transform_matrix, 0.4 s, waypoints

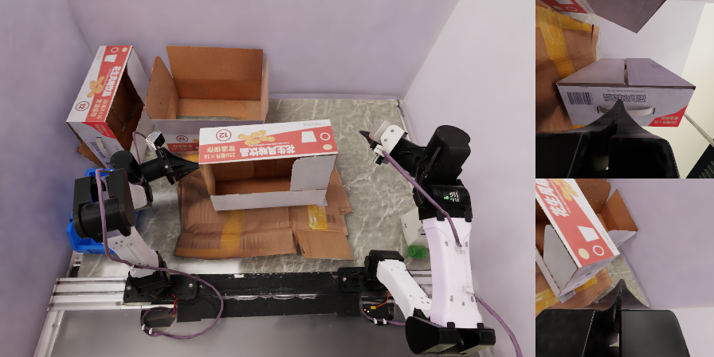R 256 -221 376, 72 69 -13, 58 -48 66, 0. L 307 206 179, 41 -91 1, 3 2 100, 0. Camera -191 45 943, 50 -6 -86, -5 -100 4
right matrix: -0.387 0.582 0.716 0.256 0.547 -0.480 0.686 -0.221 0.742 0.657 -0.133 0.376; gripper: 0.000
left matrix: 0.911 0.026 0.411 0.307 0.410 0.024 -0.912 0.206 -0.034 0.999 0.012 0.179; gripper: 0.000

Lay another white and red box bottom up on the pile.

right matrix: -0.079 0.855 0.512 0.278 0.118 -0.502 0.857 -0.227 0.990 0.128 -0.062 0.266
